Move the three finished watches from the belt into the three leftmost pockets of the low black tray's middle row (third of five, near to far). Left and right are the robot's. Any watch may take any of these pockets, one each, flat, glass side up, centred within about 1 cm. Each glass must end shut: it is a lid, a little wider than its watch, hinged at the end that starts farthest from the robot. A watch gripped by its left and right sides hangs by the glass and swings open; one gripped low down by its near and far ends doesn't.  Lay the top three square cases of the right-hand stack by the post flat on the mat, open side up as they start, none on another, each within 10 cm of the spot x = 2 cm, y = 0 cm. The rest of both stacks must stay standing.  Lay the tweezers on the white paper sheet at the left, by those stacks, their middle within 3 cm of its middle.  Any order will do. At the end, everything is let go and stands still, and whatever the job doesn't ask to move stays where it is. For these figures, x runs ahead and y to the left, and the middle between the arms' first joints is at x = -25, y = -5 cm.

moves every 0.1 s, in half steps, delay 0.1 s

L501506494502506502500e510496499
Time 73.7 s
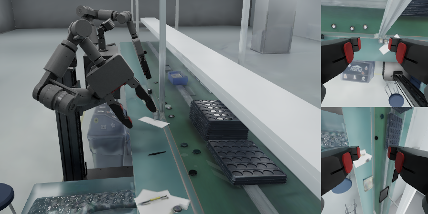C520 R478626565554583510583445511106e396582512 L476639806529595505513501401106e376530812

L507520479511526508500e537484493
L510542453518552517500e574472488
L508564428521572523500e607468486
L497580405519584525500e625476483
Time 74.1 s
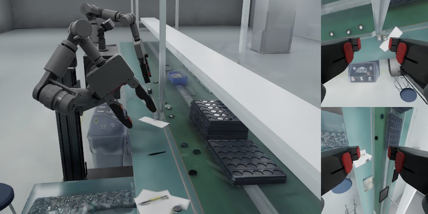C520 R478626565554583510583445511106e396582512 L477646798523597506485509402106e387526811

L484590385512592528500e636486482
L470590377504592527500e636498480
L458580381499582524500e620510482
L457562401498564518500e595514483
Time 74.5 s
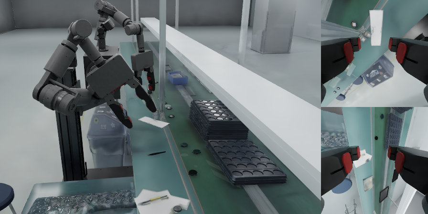C520 R478626565554583510583445511106e396582512 L473664773506600502426506433106e413524808

L470536441497538510500e556510490
L489514480499514504500e521504495
hold
hold
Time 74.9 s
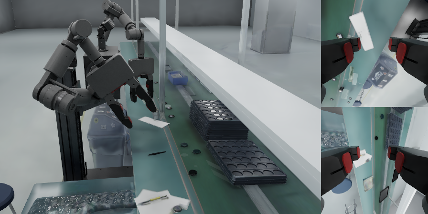C520 R478626565554583510583445511106e396582512 L467671762499600499412499452106e425526806

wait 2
L508508501e511502495
L524530499504496499500e537506479
L542558492509494495500e569512455
L548582476511496495500e591524438
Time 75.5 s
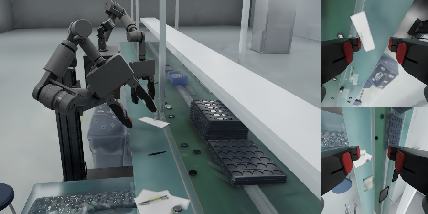C520 R478626565554583510583445511106e396582512 L471675762501600502413502450106e431527802

L543602453506498497500e605540426
L520614430500502498500e604554421
L494614408496506501500e593562422
L469604401493508505500e579566426
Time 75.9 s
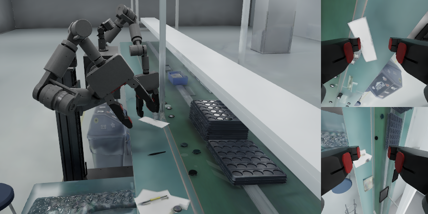C520 R478626565554583510583445511106e396582512 L478697751503600505414505449106e451536787

L459582414491508505500e554554443
L465550443493506505500e531534466
L485518478e512514487
L496504497
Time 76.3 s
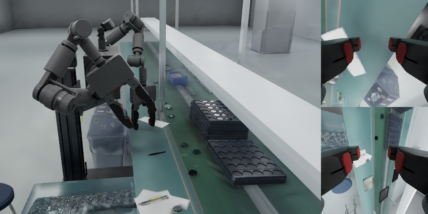C520 R478626565554583510583445511106e396582512 L471712735499600500412499453106e462546777

hold
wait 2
L500502500
L500504500
hold
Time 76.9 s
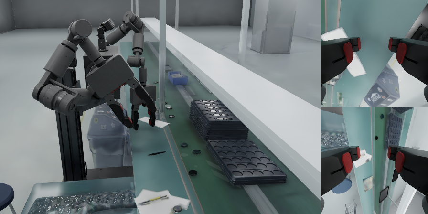C520 R478626565554583510583445511106e396582512 L471712736499600500412499453106e462546777

L500502500e512512516
L500504500e514516518
L500504500
L498504500
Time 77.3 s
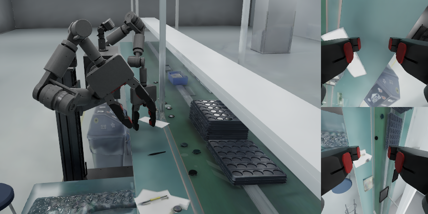C520 R478626565554583510583445511106e396582512 L472712736500600500412500453106e464548778

L500504500
hold
L500504500e510514514
L500506500e512516514
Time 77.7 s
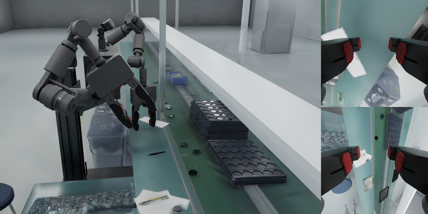C520 R478626565554583510583445511106e396582512 L471713736500600500412500453106e464548778

hold
L500502500
L500504498
hold
